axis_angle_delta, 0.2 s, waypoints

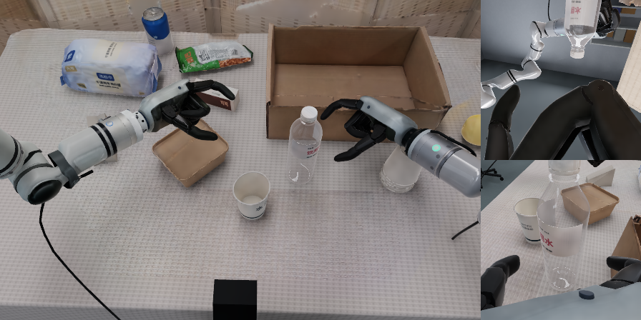R 443 -146 121, -20 91 -36, 98 22 0, 86, tips -3 85 134, -11 155 142, -18 80 87, -32 84 75, -49 86 65. L 435 62 186, -22 -96 16, 97 -23 -5, 87, tips 24 76 136, 40 150 145, 31 82 79, 47 86 69, 60 82 58. Camera -11 -21 729, 55 6 -84, 6 -100 -4

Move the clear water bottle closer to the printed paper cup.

right position: 0.0 0.0 0.0; gripper: 9.2; thumb: 0.0 0.1 0.0; index: 0.0 -0.1 0.0
left position: 1.2 -1.4 1.6; rotation: -0.85 -0.03 -0.52 4.7; gripper: 9.4; index: 0.0 0.0 0.0
